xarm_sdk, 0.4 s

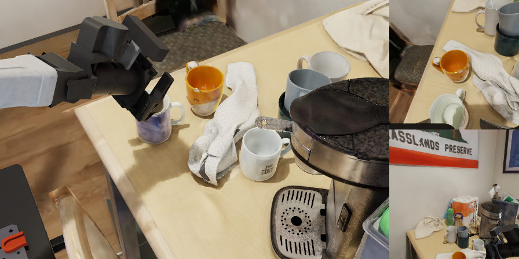R 461 198 153, 77 28 -57, 20 -96 -20, 73. Camera 217 -438 805, 32 59 -74, 88 -48 0
arm.set_servo_cartesian([460.9, 198.0, 152.7, -160.5, -52.9, -4.1])
arm.set_gripper_position(843)

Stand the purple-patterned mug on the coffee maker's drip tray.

arm.set_servo_cartesian([458.1, 198.3, 118.8, -163.2, -49.8, -2.1])
arm.set_gripper_position(849)
